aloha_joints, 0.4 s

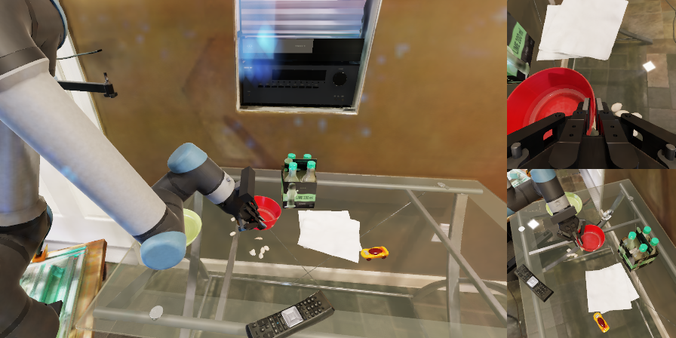R joints -186 -67 134 -194 -92 22, 557 66 74, 60 -10 -80, -41 -89 -20, 7. Camera 342 -405 549, 33 80 -50, 92 -39 -1
[-3.252, -1.175, 2.342, -3.387, -1.601, 0.382, 0.08]

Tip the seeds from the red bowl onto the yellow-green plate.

[-3.257, -1.007, 2.312, -3.682, -1.615, 0.366, 0.00]
